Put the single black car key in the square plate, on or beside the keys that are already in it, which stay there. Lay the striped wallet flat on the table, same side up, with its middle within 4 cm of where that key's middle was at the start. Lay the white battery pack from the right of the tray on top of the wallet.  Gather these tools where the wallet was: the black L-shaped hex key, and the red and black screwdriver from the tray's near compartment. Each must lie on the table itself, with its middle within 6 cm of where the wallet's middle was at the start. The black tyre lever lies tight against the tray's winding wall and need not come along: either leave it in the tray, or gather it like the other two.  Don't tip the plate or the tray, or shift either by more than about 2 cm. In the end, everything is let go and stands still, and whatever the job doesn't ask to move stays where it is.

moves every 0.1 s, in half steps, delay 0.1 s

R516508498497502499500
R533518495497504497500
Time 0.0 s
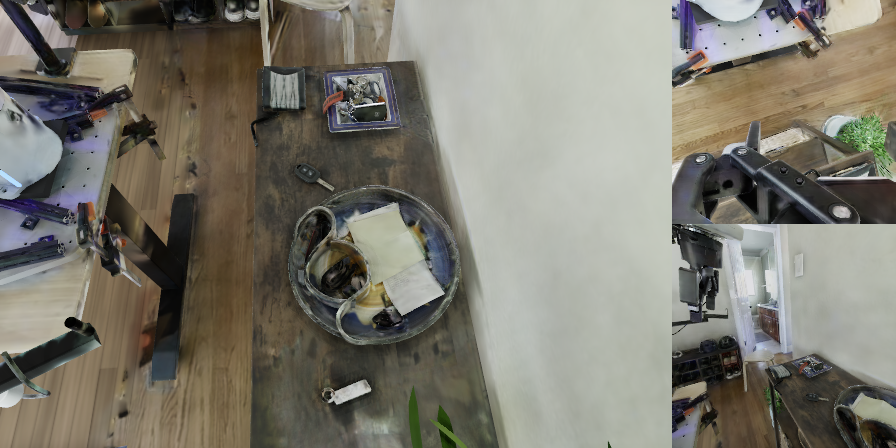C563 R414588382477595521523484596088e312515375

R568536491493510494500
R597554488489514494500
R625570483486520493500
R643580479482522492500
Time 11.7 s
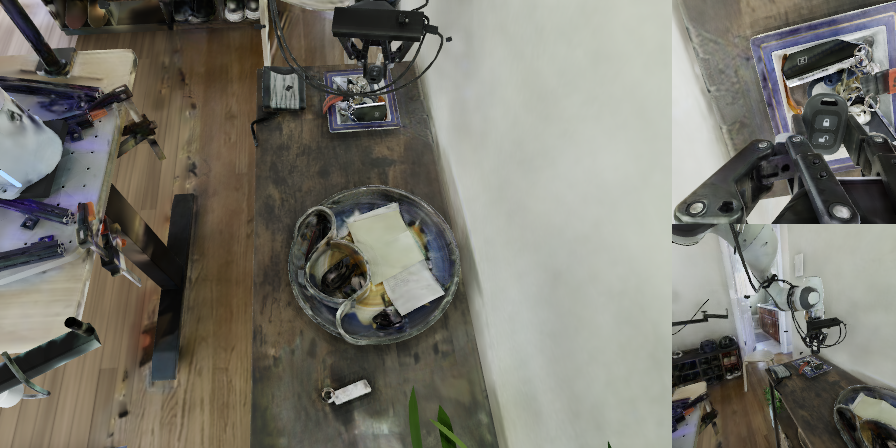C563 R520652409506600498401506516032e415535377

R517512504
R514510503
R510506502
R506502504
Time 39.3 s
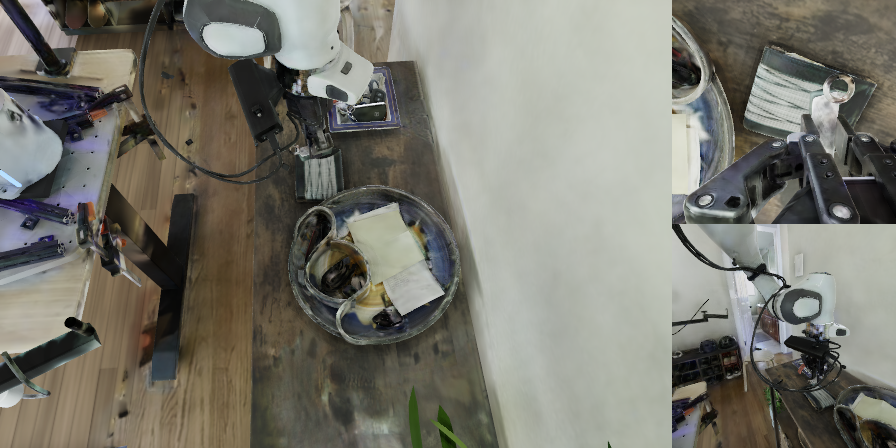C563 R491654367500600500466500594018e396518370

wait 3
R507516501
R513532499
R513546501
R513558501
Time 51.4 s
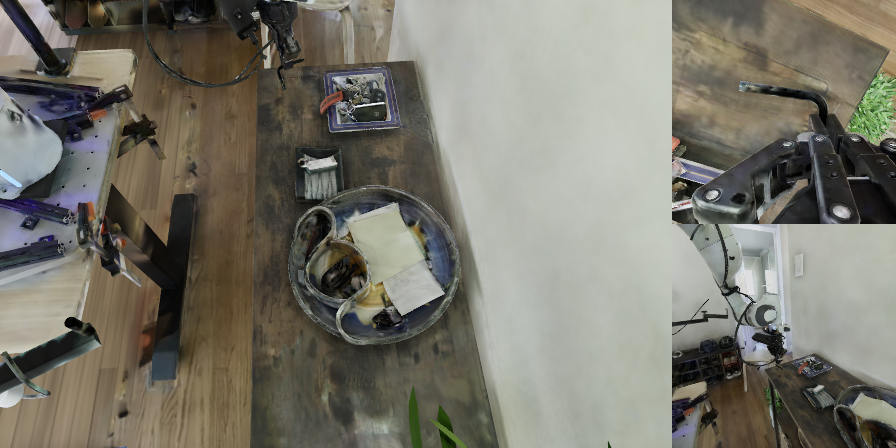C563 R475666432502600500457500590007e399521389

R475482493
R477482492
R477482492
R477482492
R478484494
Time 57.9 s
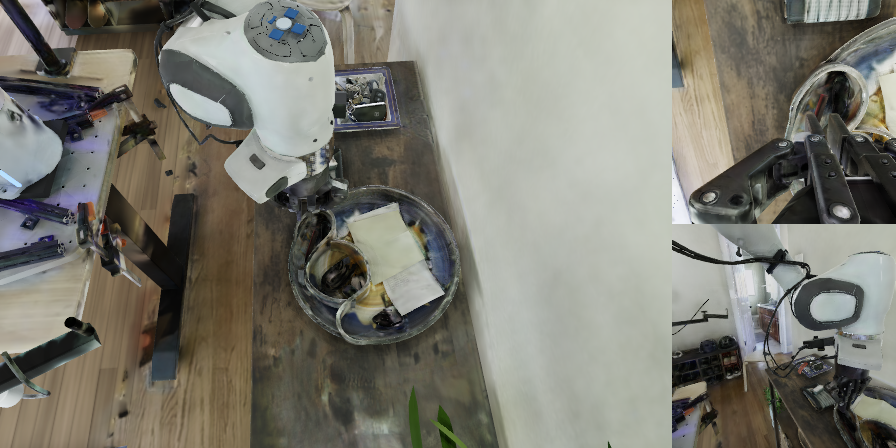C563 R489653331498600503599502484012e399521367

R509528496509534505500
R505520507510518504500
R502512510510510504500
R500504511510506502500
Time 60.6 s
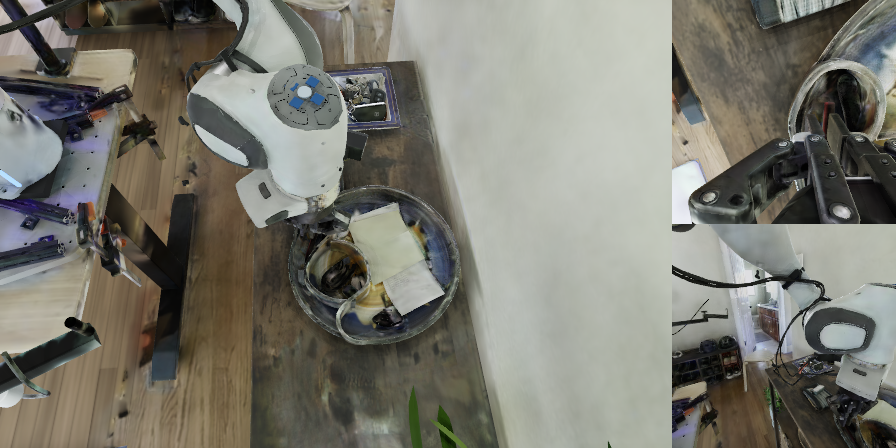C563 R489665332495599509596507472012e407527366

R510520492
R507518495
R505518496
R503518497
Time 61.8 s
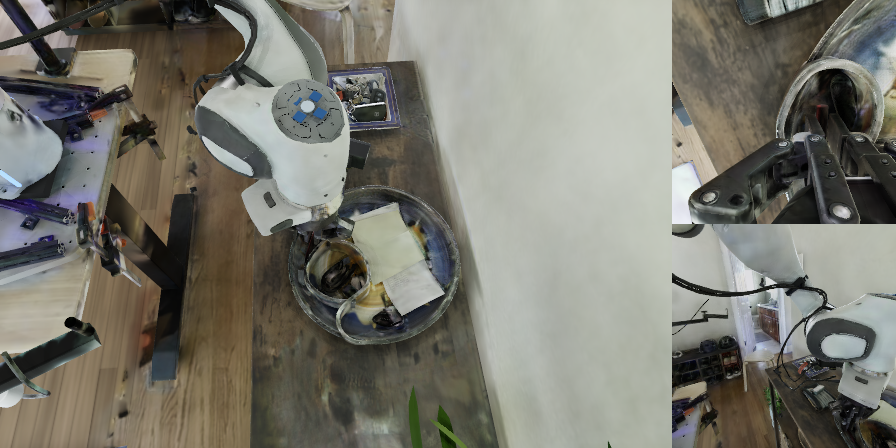C563 R491668331496600508596506472012e409529365

R496514500
R496514500
R494512500
R494512500
R494512500
R494512500
R494512500
R494512500
R494512500
R494512500
R494512500
R494512500498500501489
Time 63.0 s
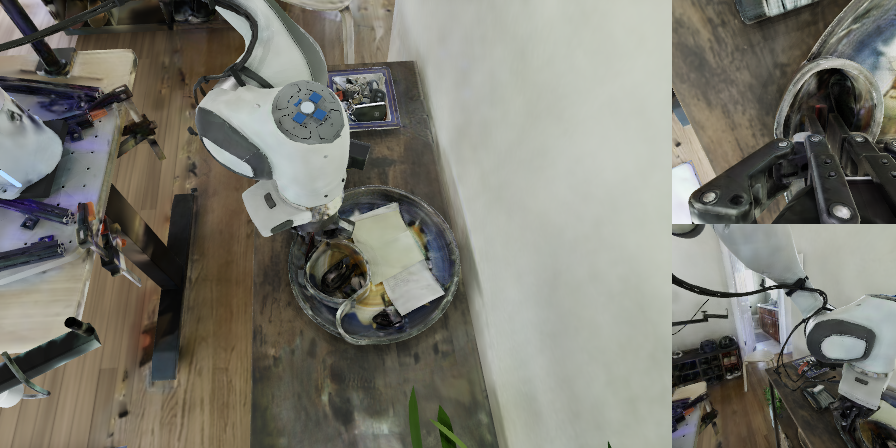C563 R491669331497600508596506472011e409530365

R494512500498500501489
R494512500498500501491
R494510500498500501493
R494510500498500501493
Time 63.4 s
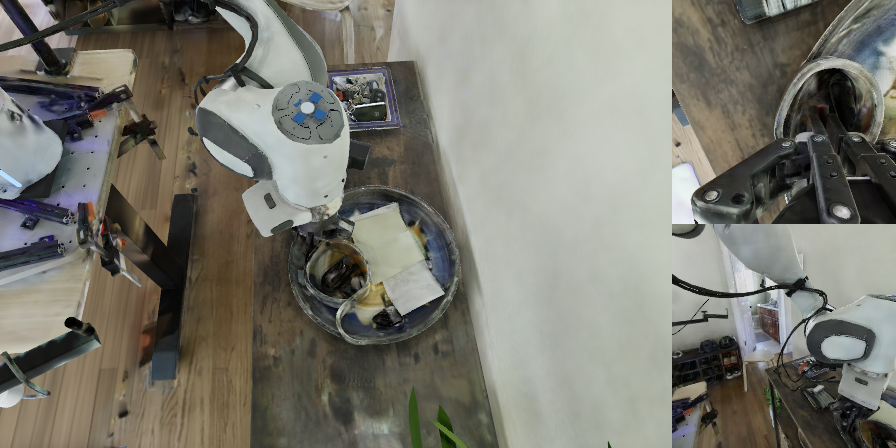C563 R491669331497600508596506472008e409529365

R500500500500500500493
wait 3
R496494502
R491488504
R490476506
R487464510
R486442512
R486422512
R484412513
R481410512
R479426507
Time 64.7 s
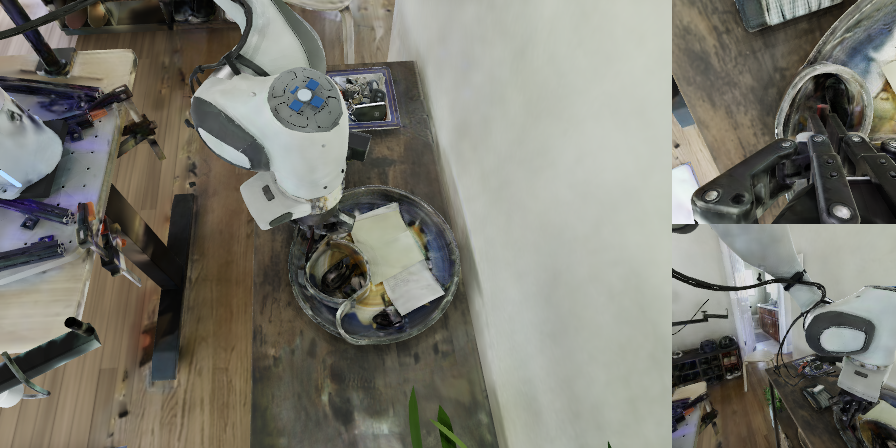C563 R492663333498600509596504472008e407527365

R477446503
R477462501498502505493
R478470500496502506493
R480470500496500506493
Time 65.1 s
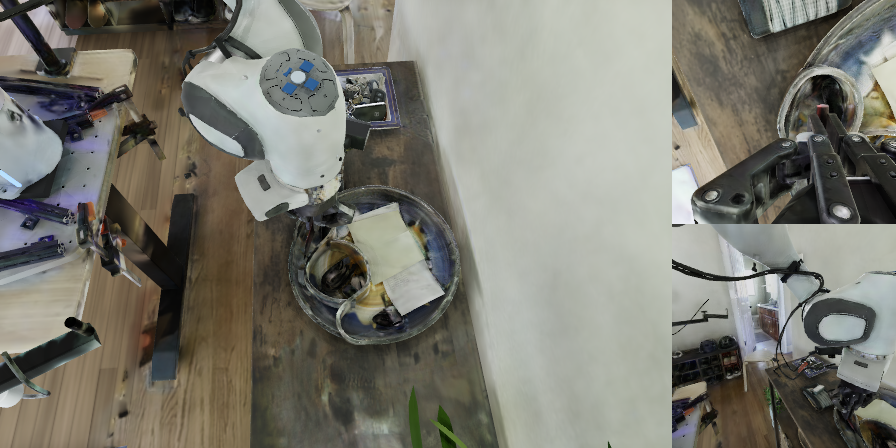C563 R491660333498600510596504472008e404524366

R482470499496500506493
R485470500
R489478500
R492486501
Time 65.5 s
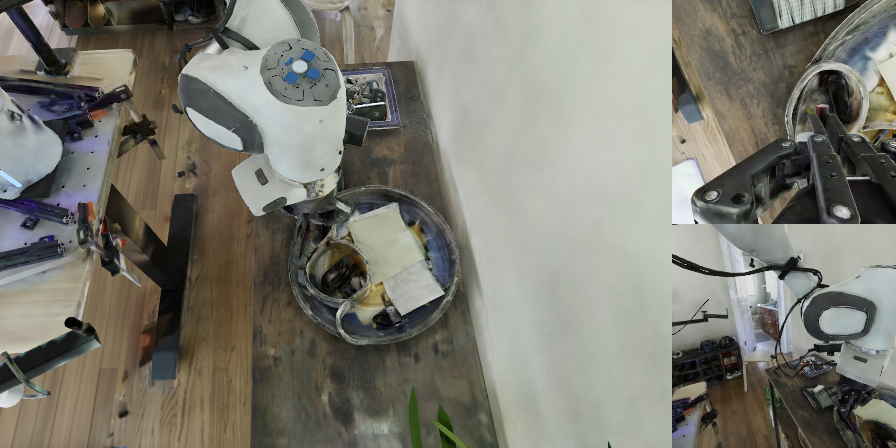C563 R490656333496600508596506472008e402523367

R496496502
hold
R502506499
R504506498
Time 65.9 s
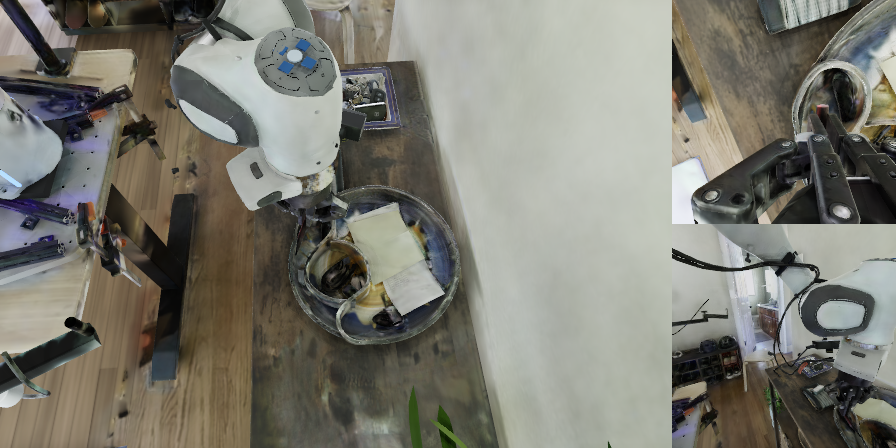C563 R489655334496600508596506472008e401522367

R506504498
R506504498
R506504498
R506504498
R506504498
R506504498
R502498516
R501492534
R494490580
R487486620
R477486659
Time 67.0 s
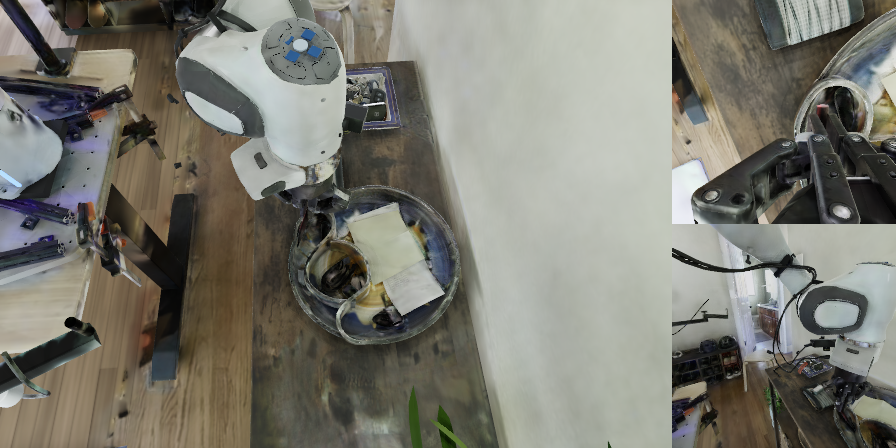C563 R489656342495600508596507472008e401521370

R472484678
R467484685500500494493
R463484682500500494493
R464484678500500494493
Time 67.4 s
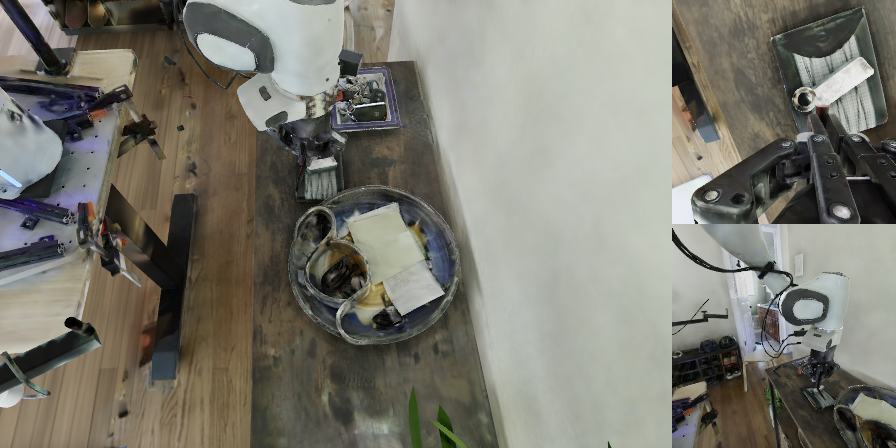C563 R487655370494599508596508473008e397519378

R465486675500500494493
R468488672500502494493
R468492672
R471502664
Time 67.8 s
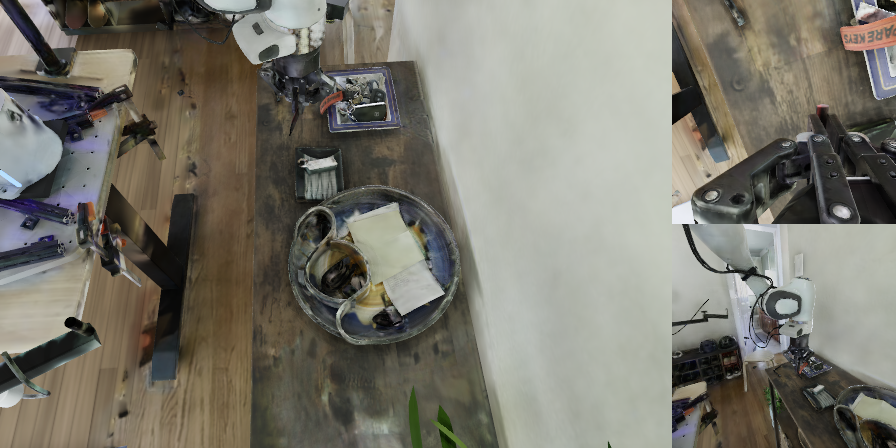C563 R483655399494600507596507473008e394517385

R475510658
R482532622
R489554593
R498576548
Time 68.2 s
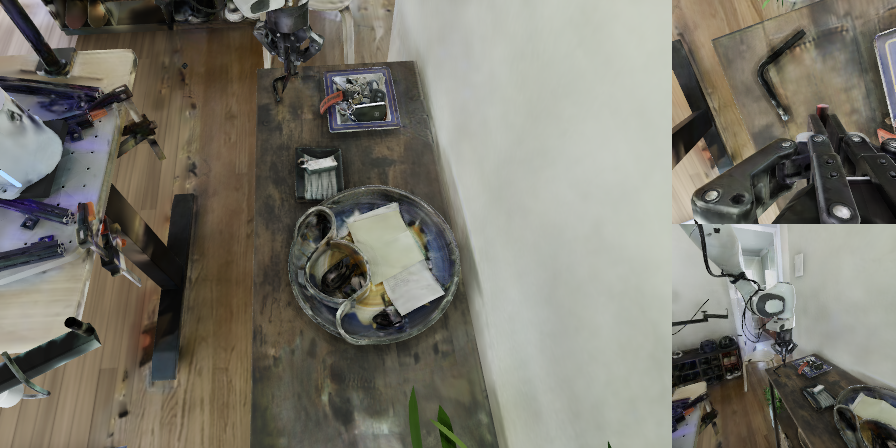C563 R478659422495600507596506474008e395519391

R506588519
R510576504
R514560503
R516540506
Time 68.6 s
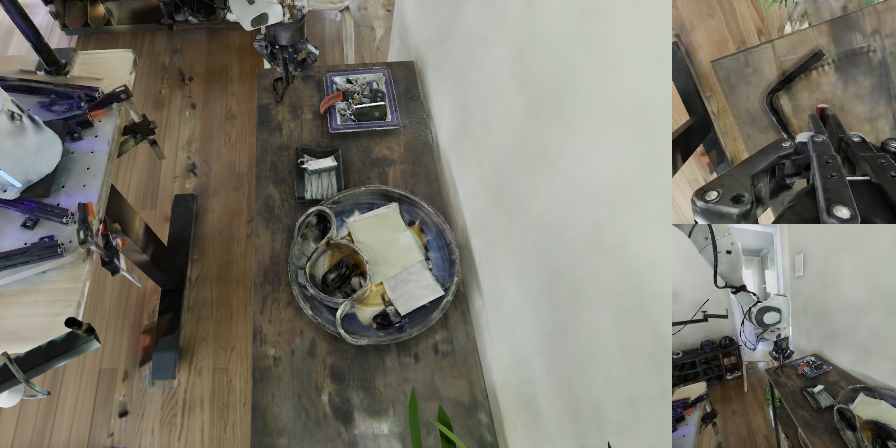C563 R477669422495600506596506473008e399522394

R517528510
R515516511
R515508511
R514502512
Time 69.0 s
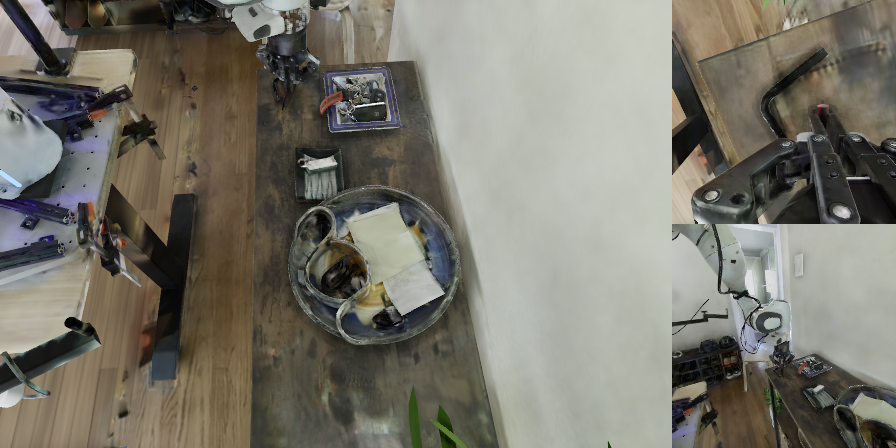C563 R477673422495600505596506473008e401524396

R514500512506500498493
R514500512
R511502511
R510502509
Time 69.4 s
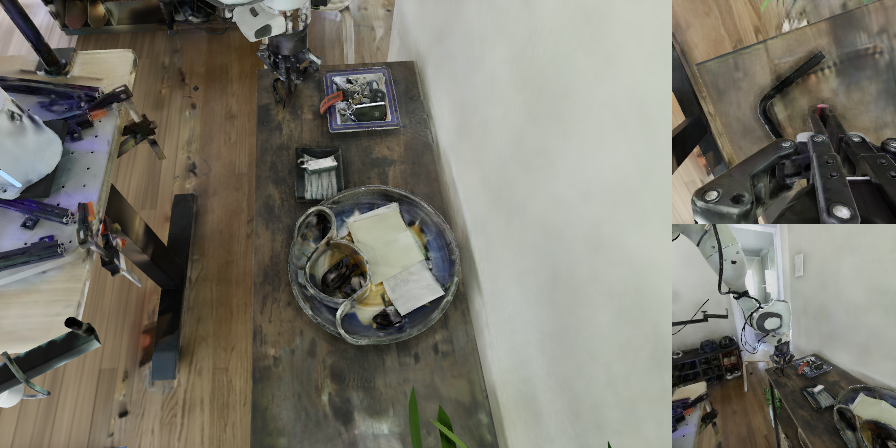C563 R478673423496600506596505473008e402525396

R507502506
R505502502
hold
hold
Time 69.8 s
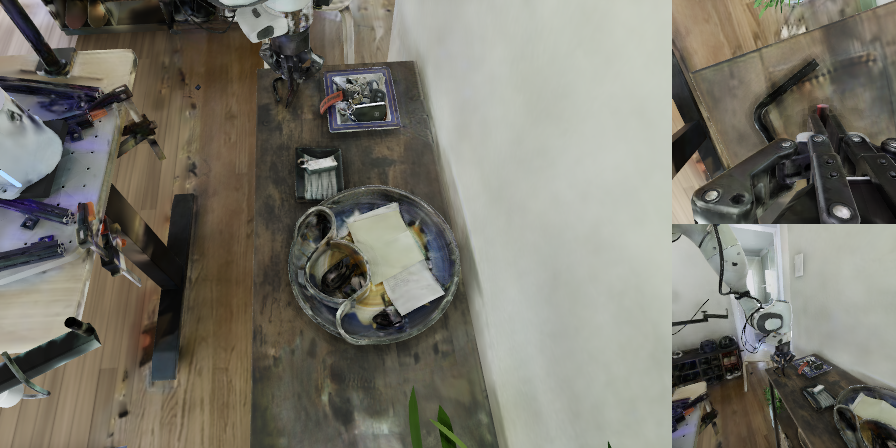C563 R479673424496600507596505473008e402525395

hold
hold
R498482501500500500540
R497464499500500500540
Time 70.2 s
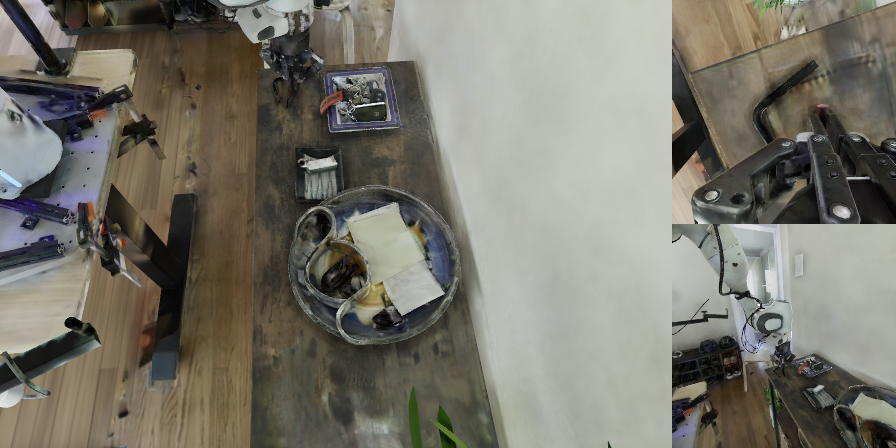C563 R480673424497600508596505473014e402525395

R497422499500500500540
R493382499498500501540
R487358495499500503540
R483348490497502503540
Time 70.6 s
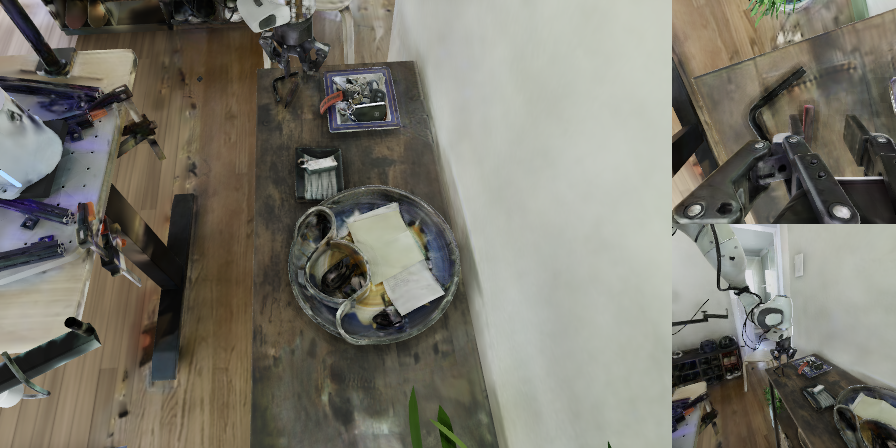C563 R482663425498600510596504474045e398521393

R477372486495502504540
R475402482493502503535
R473444483491502504527
R473474483491502504518
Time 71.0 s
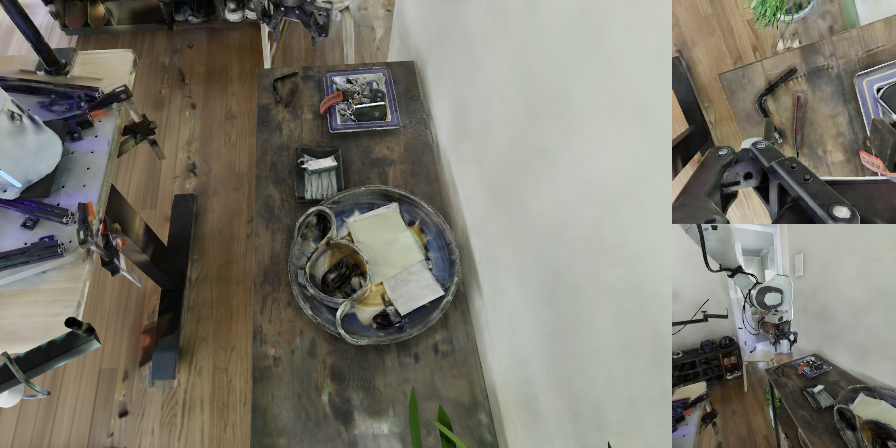C563 R482646426499599511597504474079e390515390

R473492483492502506510
R474496480492502506500
R474496480492502506500
R477496481491502504500
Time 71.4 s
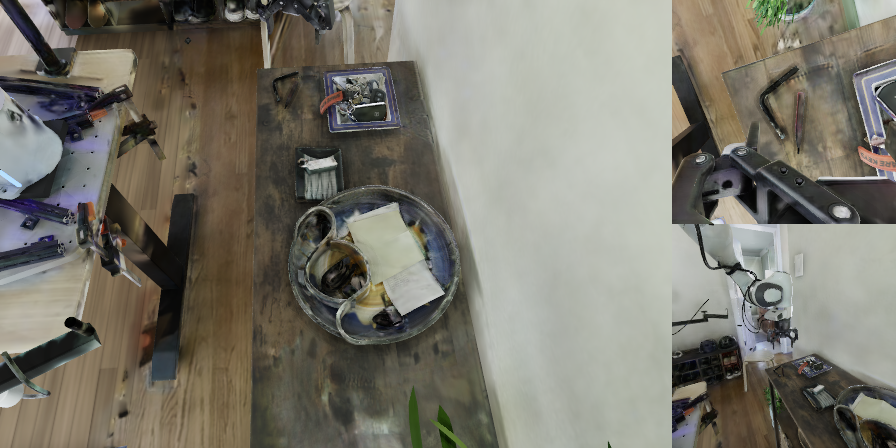C563 R482646425498599510597505474089e388515390

R481494486493502503500
R484492492
R490492496
R494494496
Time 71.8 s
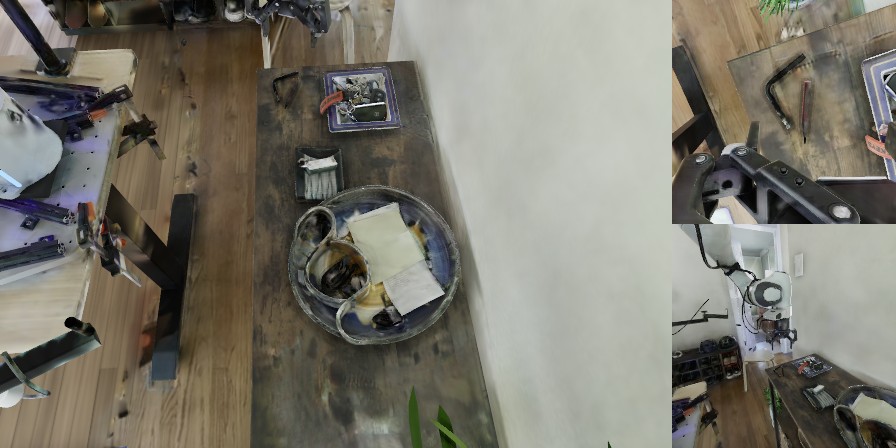C563 R479645424496600507596505473089e387514389

R497496499
hold
hold
hold
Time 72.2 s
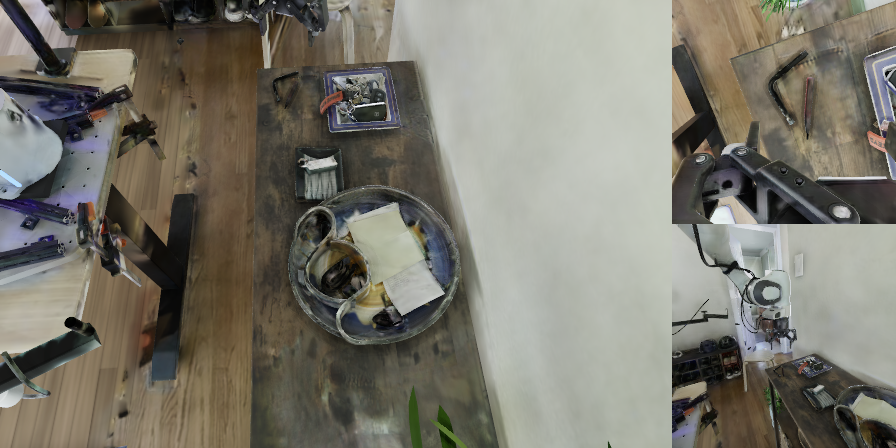C563 R479645424497600507596505473089e386514389

hold
hold
hold
hold
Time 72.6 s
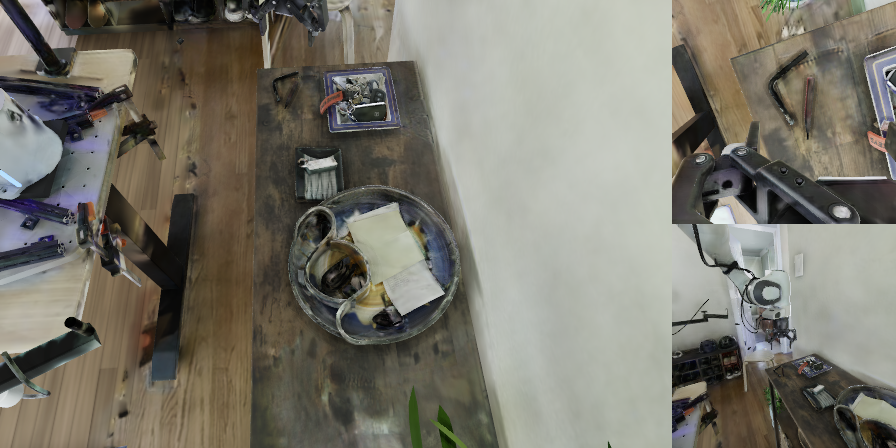C563 R479645424497600507596505473089e386514389

hold
hold
hold
hold
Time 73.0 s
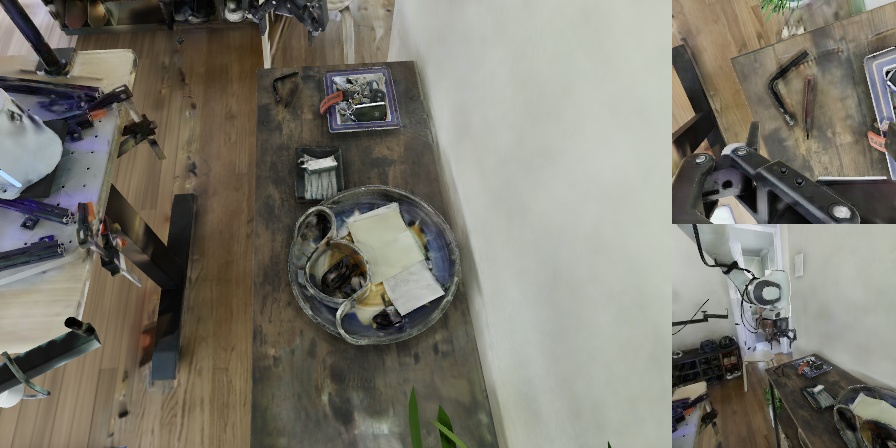C563 R479645424497600507596505473089e386514389

hold
hold
hold
hold
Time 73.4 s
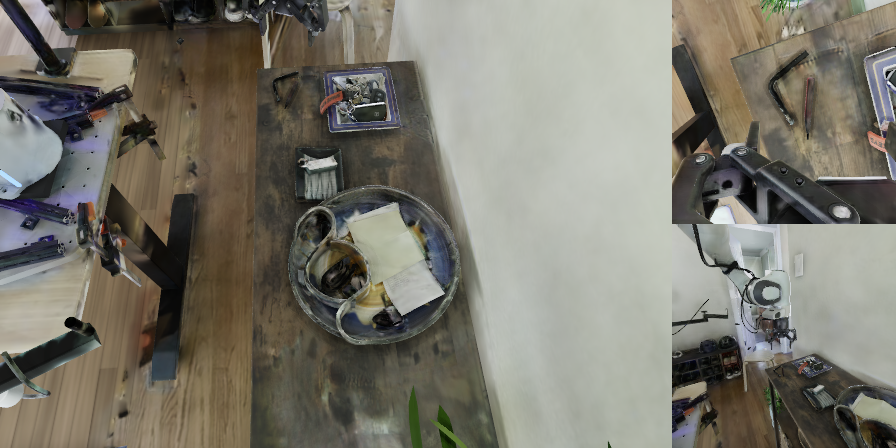C563 R479645424497600507596505473089e386514389

done
